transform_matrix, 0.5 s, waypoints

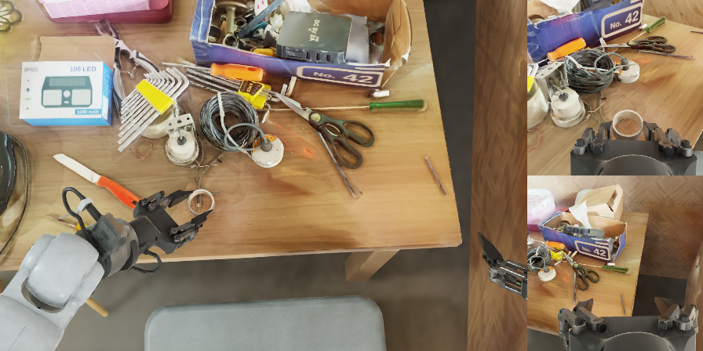R 294 -334 214, 78 22 -59, 26 -96 -1, 89. L 392 105 40, 49 -58 -65, -76 -64 0, 44. Camera 116 11 1077, 29 -1 -96, -5 -100 0
right matrix: 0.571 0.263 0.777 0.294 0.150 -0.965 0.216 -0.334 0.807 -0.007 -0.591 0.214; gripper: 0.089
left matrix: 0.416 -0.764 0.492 0.392 -0.497 -0.645 -0.581 0.105 0.762 -0.003 -0.648 0.040; gripper: 0.044

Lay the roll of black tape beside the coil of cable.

left matrix: 0.411 -0.767 0.493 0.390 -0.494 -0.642 -0.587 0.077 0.766 -0.002 -0.643 0.017; gripper: 0.028
